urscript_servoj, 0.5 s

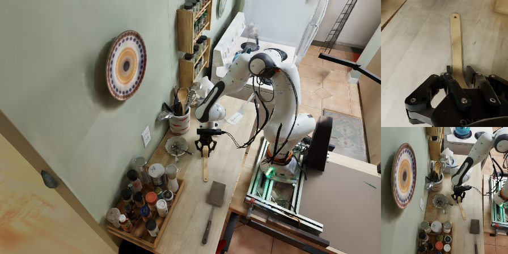R joints -46 32 37 -140 24 142 33, 381 70 16, -26 59 -76, 92 40 0, 39. Camera 134 843 1193, 27 -60 -75, -91 -42 0
servoj([-0.7954, 0.5579, 0.6376, -2.4402, 0.4102, 2.4704, 0.5778])
rq_move(143)

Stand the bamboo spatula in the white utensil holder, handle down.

servoj([-0.7982, 0.5493, 0.6407, -2.4450, 0.4120, 2.4675, 0.5826])
rq_move(255)
